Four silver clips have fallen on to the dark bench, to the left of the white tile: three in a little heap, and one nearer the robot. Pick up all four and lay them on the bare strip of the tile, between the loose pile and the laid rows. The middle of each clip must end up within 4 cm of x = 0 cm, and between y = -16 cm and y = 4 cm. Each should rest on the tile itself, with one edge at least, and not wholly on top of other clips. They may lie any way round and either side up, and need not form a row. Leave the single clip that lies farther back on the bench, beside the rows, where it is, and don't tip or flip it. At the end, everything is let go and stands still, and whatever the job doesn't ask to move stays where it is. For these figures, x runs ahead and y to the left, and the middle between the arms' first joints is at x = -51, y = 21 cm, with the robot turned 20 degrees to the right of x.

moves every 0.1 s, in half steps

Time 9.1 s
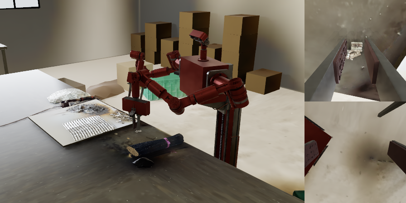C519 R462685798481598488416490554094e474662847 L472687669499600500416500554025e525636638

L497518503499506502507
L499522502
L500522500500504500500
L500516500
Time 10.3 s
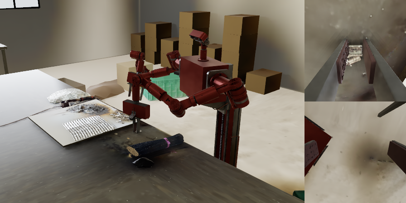C519 R462685798481598488416490554094e474662847 L472691670499600500418499558017e525638636

L500500500500500500493
hold
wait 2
L497488501501508503506
L495474502500516504500
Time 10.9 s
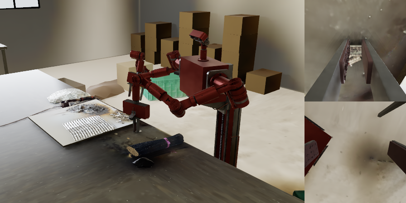C519 R462685798481598488416490554094e474662847 L472690670498600500420498560015e525638636

L485462507497538509500
L475458510497556514500
L467462513496560516500
L462468516496560516500
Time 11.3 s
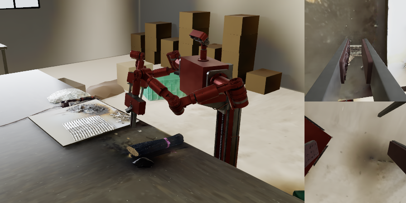C519 R462685798481598488416490554094e474662847 L466682672488599500452494587015e524633635

L458476521496558516500
L456480520496558516500e499492515
L456486522496560516500e499498515
L455490524497558514500
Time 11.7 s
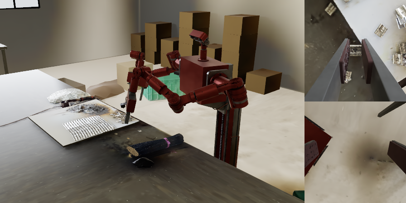C519 R462685798481598488416490554094e474662847 L456679676477597505497494600015e524630637

L453494523497558514500
L453498523496558516500
L454506521497554514500
L456512522498550512500
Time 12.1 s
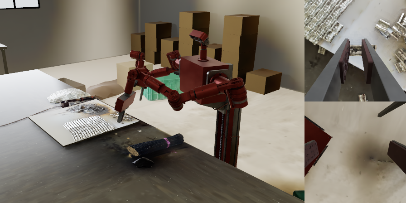C519 R462685798481598488416490554094e474662847 L446679680471595513540499592015e524627638

L471518515499526508500e501504522
L484520509e501510520
L494512504
hold
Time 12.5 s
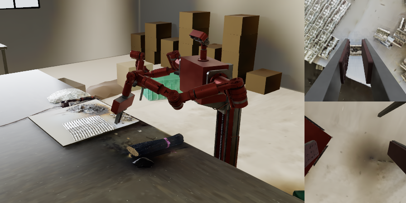C519 R462685798481598488416490554094e474662847 L443682682470594516546500589015e524628641

hold
hold
L500498500500500500514
L500498500500500500510
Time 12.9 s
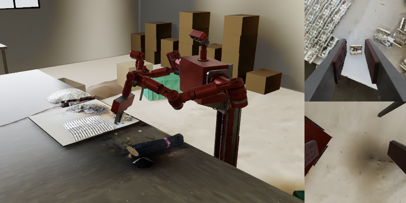C519 R462685798481598488416490554094e474662847 L443682682470594516546500589025e524627641

L505488498499498497500
L510478495498496495500
L536476490496488488500
L562478483494480481500
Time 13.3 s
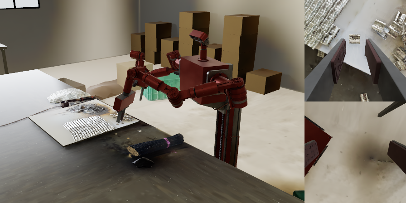C519 R462685798481598488416490554094e474662847 L449678681476596512540499592025e524624641

L584494474491476473500
L602508467488472468500
L591524472490474471500
L577534477492478476500e503540499
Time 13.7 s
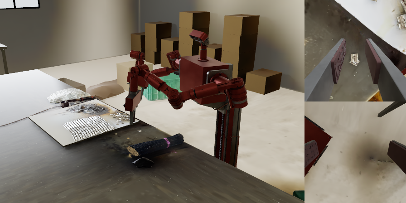C519 R462685798481598488416490554094e474662847 L468681675495600502521499598025e524627640

L545536487496488488500e503544497
L522536493
L510520497
L503504499
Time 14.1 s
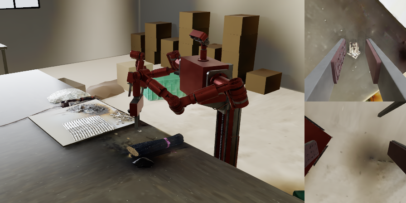C519 R462685798481598488416490554094e474662847 L473687674499600501518499598025e524634638

hold
hold
L501510498499500497500
L500518496
L501520498
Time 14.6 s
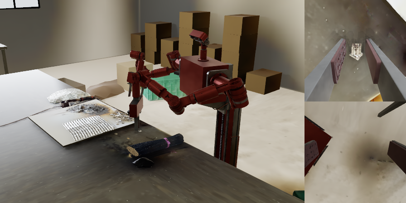C519 R462685798481598488416490554094e474662847 L473689673500600500517500599025e525635638

L501522498
L500516500
L500510500
hold
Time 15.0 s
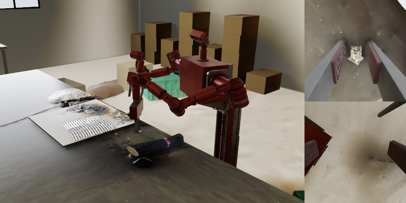C519 R462685798481598488416490554094e474662847 L473691673500600500517500598025e525637638

hold
hold
hold
L499500502500502500483
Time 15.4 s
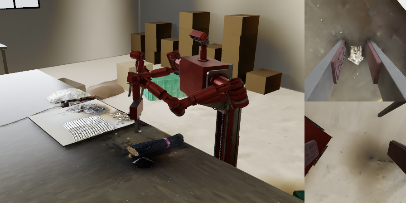C519 R462685798481598488416490554094e474662847 L473691673500600500518500598020e525637638

L499500502500502500483
L500500500500500500495
hold
hold
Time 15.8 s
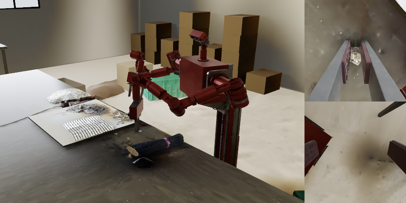C519 R462685798481598488416490554094e474662847 L473691674500600500518500598012e525636638

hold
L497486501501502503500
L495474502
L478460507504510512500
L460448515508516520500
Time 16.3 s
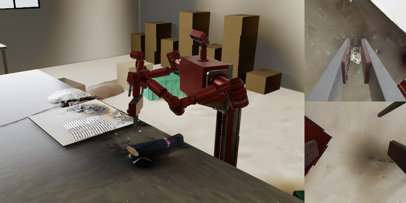C519 R462685798481598488416490554094e474662847 L470685674494600502523499597012e525634637

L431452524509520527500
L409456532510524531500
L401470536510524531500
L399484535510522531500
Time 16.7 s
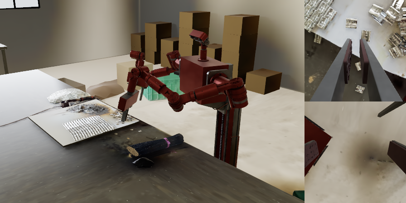C519 R462685798481598488416490554094e474662847 L450678681473595513540499592010e524629638

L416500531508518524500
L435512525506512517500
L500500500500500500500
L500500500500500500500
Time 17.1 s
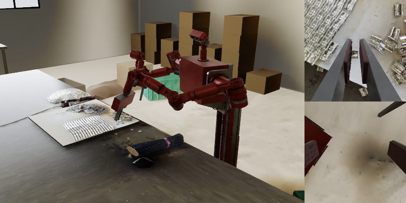C519 R462685798481598488416490554094e474662847 L442678685465592518546500589009e524629640

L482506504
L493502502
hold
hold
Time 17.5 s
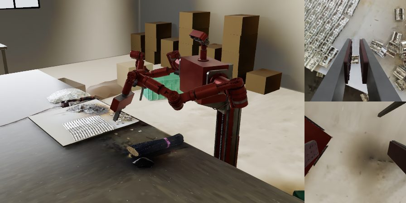C519 R462685798481598488416490554094e474662847 L440679685465592518546500589009e524629641

L510494497499496497490
L519488494500494496490
L540490489497482486500
L559494484493470478500
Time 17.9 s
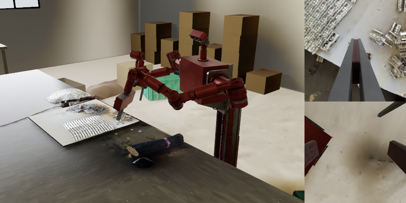C519 R462685798481598488416490554094e474662847 L446677682470595513535499594000e524628640

L575500477493462474500
L585508478492456469500
L577522477492458469500
L567530480493462472500
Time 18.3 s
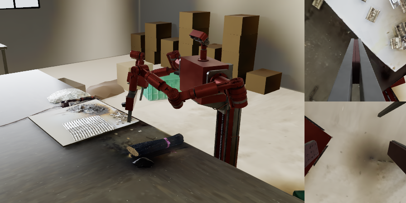C519 R462685798481598488416490554094e474662847 L463680678489599501504499600000e524626642

L540532489497478484500
L517532496500494496500
L507518498
L503504499
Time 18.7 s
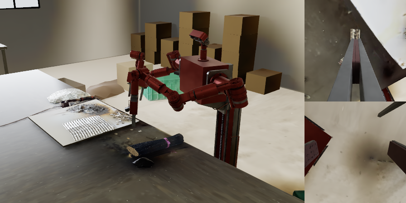C519 R462685798481598488416490554094e474662847 L468685678495600500498499600000e524629641

hold
Le502508507
Le502506507
hold
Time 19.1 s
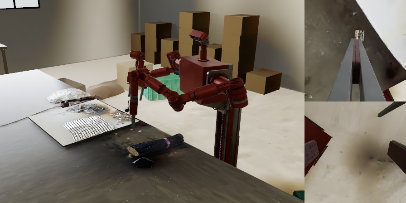C519 R462685798481598488416490554094e474662847 L467685676494600500497500600000e524630641

hold
hold
hold
L493504502
L489506502500504500500
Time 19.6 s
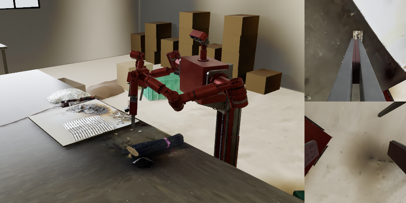C519 R462685798481598488416490554094e474662847 L467686677495600500498500600000e524629642

L489512502
L487518501500504500500
L493522502
L497522501
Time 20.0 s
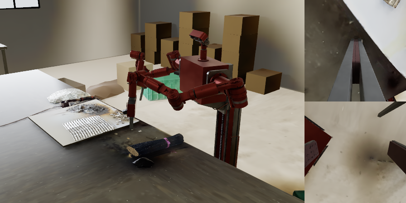C519 R462685798481598488416490554094e474662847 L464689677494600500500500600000e524627642

L500516500
L500510500
L500504500
hold
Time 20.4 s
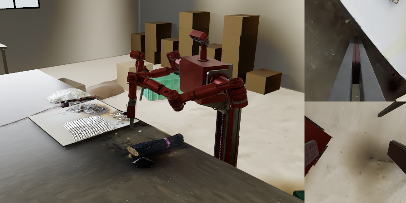C519 R462685798481598488416490554094e474662847 L465691678494600500501500600000e524629642

L503500497
L507500492
L514502486e504534489
L517502483e507542488
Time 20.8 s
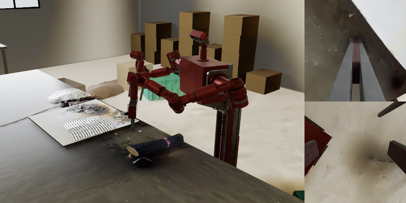C519 R462685798481598488416490554094e474662847 L467691676494600500501500600000e524632640

L515502488
L511502489
L506500496
hold
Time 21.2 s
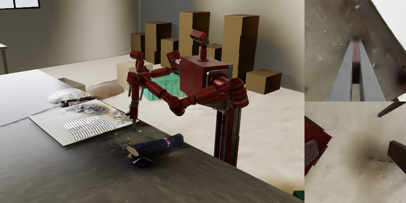C519 R462685798481598488416490554094e474662847 L468691675494600501501499600000e525635638

hold
hold
L501484498500500494527
L503468497500500487527
L503478499498500493515
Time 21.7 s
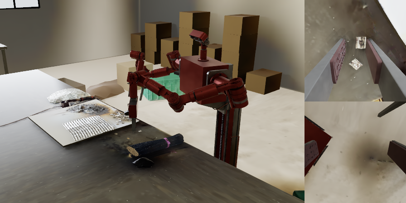C519 R462685798481598488416490554094e474662847 L469688673499600500500500600027e524631640

L499494502
hold
hold
hold
L500506504500502500500
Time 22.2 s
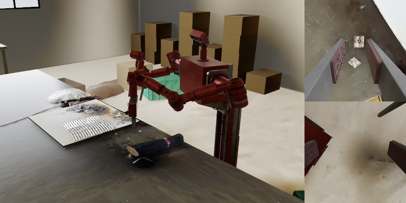C519 R462685798481598488416490554094e474662847 L469687673499600500501500600027e524630641

L501514509500504500500
L499518508
L499518504
L500514500
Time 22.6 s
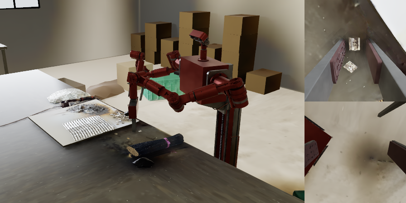C519 R462685798481598488416490554094e474662847 L469691675500600500502500600027e524631642

L500510500
L500504500
hold
hold
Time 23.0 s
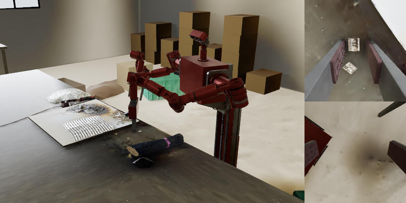C519 R462685798481598488416490554094e474662847 L469691675500600500503500600027e524632642

hold
L499500502502502501482
L499502502502502501482
L500502500500500500494
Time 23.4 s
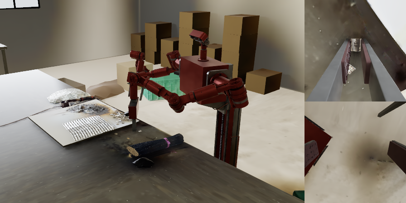C519 R462685798481598488416490554094e474662847 L469691676499600500503500600012e524632642

hold
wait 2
L500490500502502501506
L497478501501504503500
L489462502503512510500
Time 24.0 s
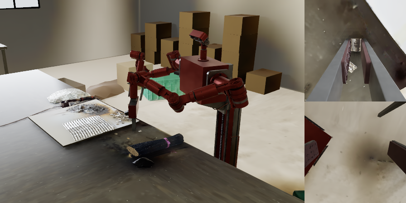C519 R462685798481598488416490554094e474662847 L468689676497600501506500600012e524631641

L481450506504520517500
L462452509505524521500
L447456517506526524500
L437470519507526526500e500498500
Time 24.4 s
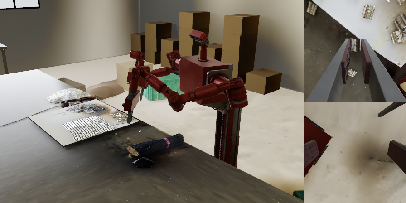C519 R462685798481598488416490554094e474662847 L459679679482598507525497597012e524629638

L430482521507526526500e501504503
L430496521506524524500
L430504523506526524500
L444516520506520519500
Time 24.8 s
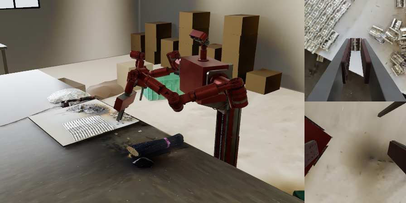C519 R462685798481598488416490554094e474662847 L444678683467593516543499590012e524630638

L456526514506514513500
L473524509502508507500
L490520503
L497510501
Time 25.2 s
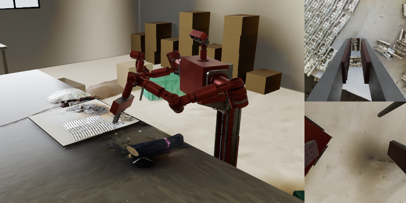C519 R462685798481598488416490554094e474662847 L439683684464591519547500588013e524632639

hold
hold
hold
L500498500500500500514
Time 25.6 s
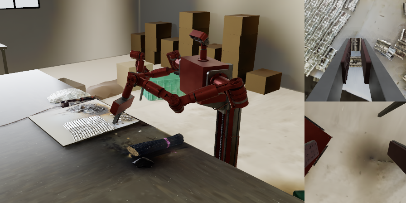C519 R462685798481598488416490554094e474662847 L439683684464591519547500588017e524632639

L500498500500500500509
L507486498499502497500
L517476496498504495500
L549474484490510486500
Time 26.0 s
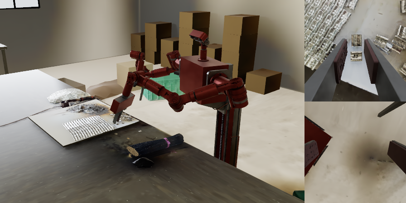C519 R462685798481598488416490554094e474662847 L443680683467593517549501587022e524630639

L578478474484516479500
L604490466480522473500
L622502460478526468500
L610518462480524469500
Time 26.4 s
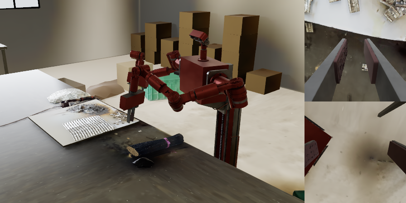C519 R462685798481598488416490554094e474662847 L465679676489599507564501577022e524629636

L598530466481522471500
L563534481488512485500e505546498
L531536490e508556495
L514520497
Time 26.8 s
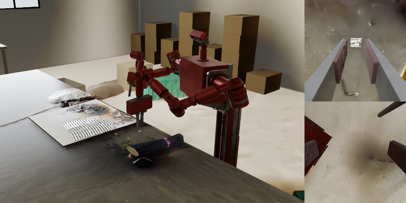C519 R462685798481598488416490554094e474662847 L478686673500600501570500572022e525636635

L503504497
hold
hold
L500510500500500500508
L500518500500500500508
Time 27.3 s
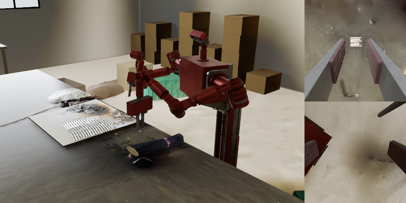C519 R462685798481598488416490554094e474662847 L478687672500600501570500572028e525638634

L501522498
L501522498
L500516500
L500510500
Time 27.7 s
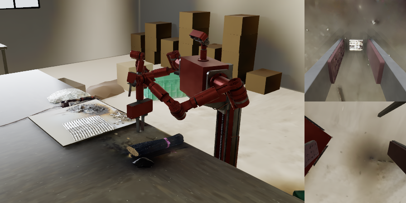C519 R462685798481598488416490554094e474662847 L478691672500600501569500572029e526640634

L500504500
Le502508507
Le502508507
hold
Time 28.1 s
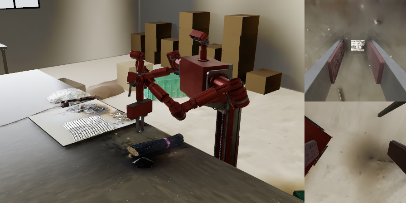C519 R462685798481598488416490554094e474662847 L478691672499600501569500572029e526641634

hold
hold
hold
L500502500500500500482
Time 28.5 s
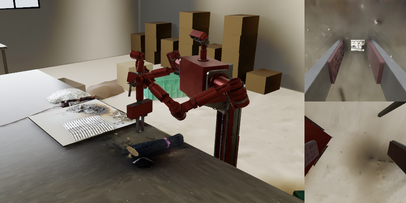C519 R462685798481598488416490554094e474662847 L478691672499600500569500572024e526641634

L500502500500500500482
L502500501500500500493
hold
hold
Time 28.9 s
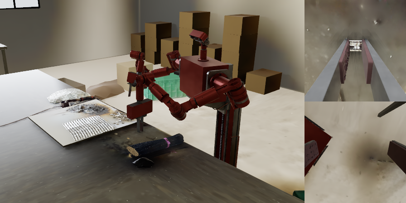C519 R462685798481598488416490554094e474662847 L478691672499600501569500572015e526641634

hold
L497488501500498500506
L495474502501498503500
L477458511507494511500
L459448519513490518500
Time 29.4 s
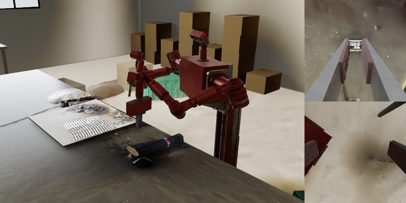C519 R462685798481598488416490554094e474662847 L474686673495600504567501575015e526639634

L435452531516486521500
L417458540518484526500
L412468542517484528500
L409480543518482526500
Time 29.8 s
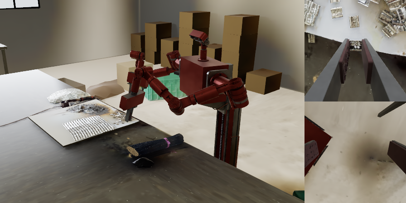C519 R462685798481598488416490554094e474662847 L457678682474596515557502582015e525635636

L407492544518482526500
L407502544518484526500e500500511
L424516538514488520500e500500511
L443526528510492512500
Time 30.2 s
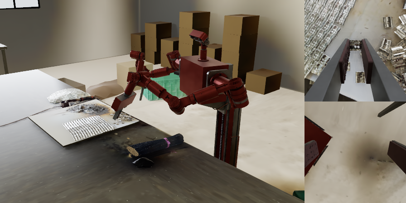C519 R462685798481598488416490554094e474662847 L438679690457588522547501588015e525636640

L468526518504496506500
L486524508
L495512502
hold
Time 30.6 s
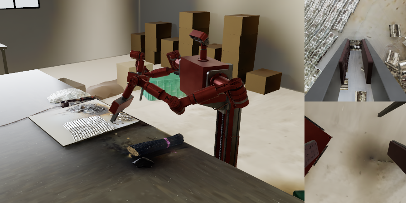C519 R462685798481598488416490554094e474662847 L435683691456587523546500589015e525637642

hold
hold
L500500500500500500514
L500498500500500500510
